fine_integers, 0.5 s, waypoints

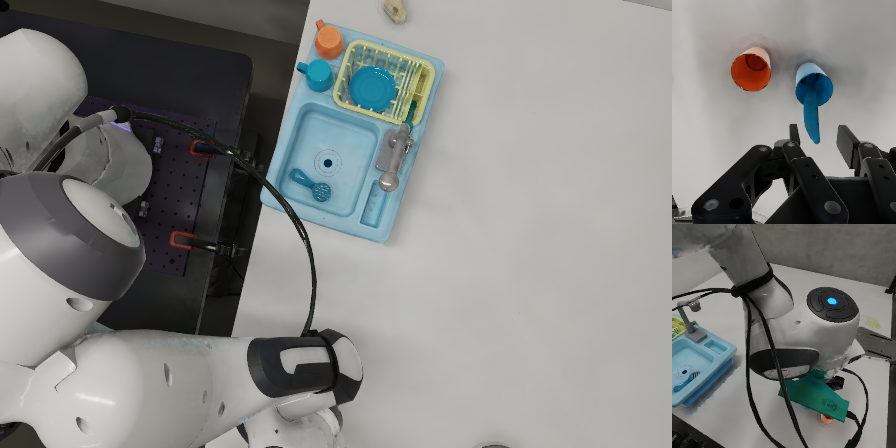R 488 -343 113, 21 1 -98, -1 100 1, 40. Camera 434 -72 1053, -1 6 -100, 98 20 0
48805,-34334,11282,-183,29345,100,4000

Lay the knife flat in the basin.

49629,-34373,7482,65,29357,52,3978
